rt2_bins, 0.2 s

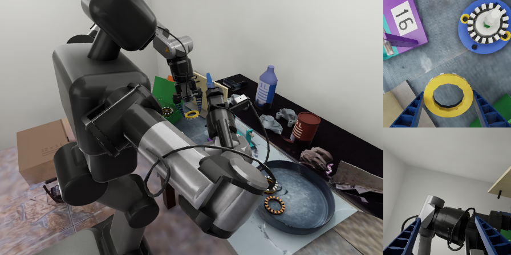R 344 -50 272, 41 87 29, 30 17 -94, 75. L 330 49 93, 6 -32 -95, -90 39 -19, 63. Camera -111 -650 659, 42 67 -62, 84 -54 0

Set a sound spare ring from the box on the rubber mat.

0 128 128 128 128 128 128 64 125 133 101 162 141 140 122
